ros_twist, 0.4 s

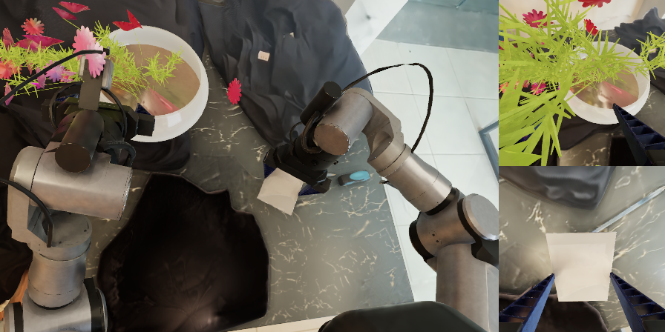R 433 -167 62, 0 1 -100, -50 -87 -1, 90. L 540 221 221, 80 -12 -58, -14 -99 1, 103. Camera 161 196 851, 35 -31 -88, -12 -95 29

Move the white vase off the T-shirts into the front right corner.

right_twist: {linear: {x: 0.074, y: 0.106, z: -0.016}, angular: {x: 0.00, y: 0.00, z: 0.00}}
right_gripper: {position: 0.076}
left_twist: {linear: {x: 0.000, y: 0.000, z: 0.000}, angular: {x: 0.00, y: 0.00, z: 0.00}}
left_gripper: {position: 0.103}
